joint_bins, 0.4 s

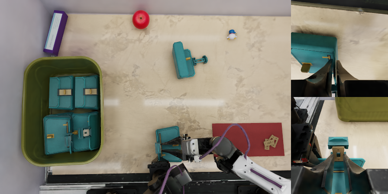R joints 48 107 42 56 -45 -6, 208 104 123, -6 99 -12, 100 6 -2, 20. L joints -59 76 43 -50 -1 116, 151 117 65, 6 -8 -99, -7 99 -9, 3. Camera 307 199 870, 12 -4 -99, -1 -100 4

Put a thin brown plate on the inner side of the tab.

132 132 129 134 131 130 0 128 128 128 128 128 128 0
